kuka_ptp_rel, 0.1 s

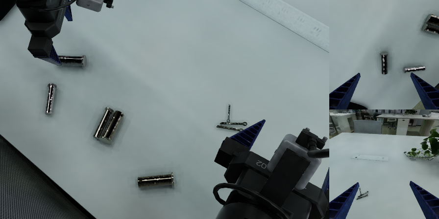R joints 11 -20 5 -134 -9 41 -81, 434 -233 217, 94 12 -31, 13 -99 3, 103. L joints -47 53 -41 -93 64 84 105, 400 224 93, 7 -12 -99, -84 -55 0, 103. Camera 177 -207 717, 33 27 -91, 63 -78 0

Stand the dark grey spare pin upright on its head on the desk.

R: GRIP(63.4)
L: PTP_REL {A1 0.30, A2 -0.24, A3 -0.47, A4 0.75, A5 -0.40, A6 -0.95, A7 0.43}
L: GRIP(63.0)
